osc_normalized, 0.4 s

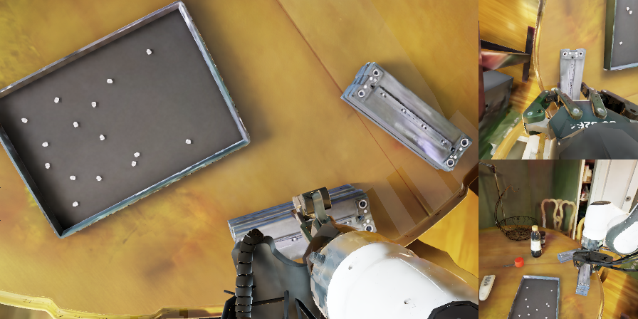R 437 47 68, -1 0 -100, 96 29 -1, 53. Camera 583 223 681, -9 -15 -98, 2 -99 15

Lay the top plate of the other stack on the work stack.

[0.000, 0.001, 0.001, 0.000, 0.000, 0.000, 0.32]
